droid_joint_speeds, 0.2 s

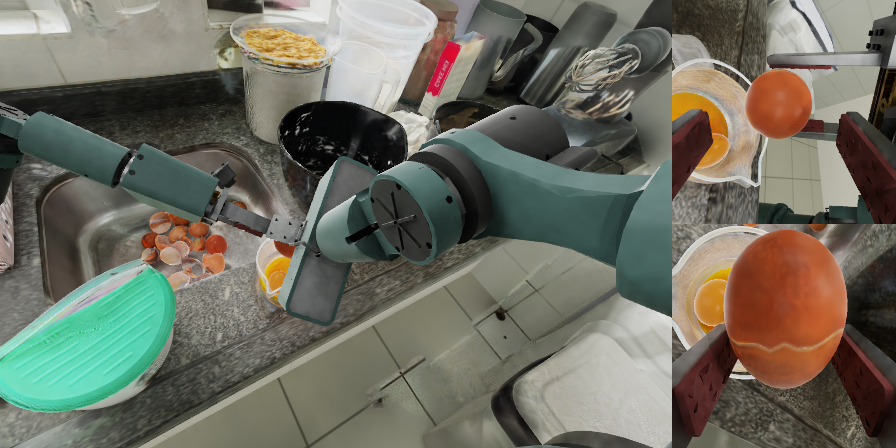R joints 100 122 103 106 21 26 -42, 513 -142 137, 50 -8 -86, 69 -57 45, 42. L joints -59 130 -90 68 87 -86 -113, 548 -92 156, -45 -81 -38, -60 -4 80, 56. Base. Head -26 54. Camera 301 -23 493, 51 -38 -77, -41 -90 18

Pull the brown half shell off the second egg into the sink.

[0.00, 0.00, 0.00, 0.00, 0.00, 0.00, 0.00, 0.52, 0.01, 0.01, 0.00, -0.04, 0.01, 0.00, -0.03, 0.41, 0.000, 0.000, 0.00, 0.00, 0.00]
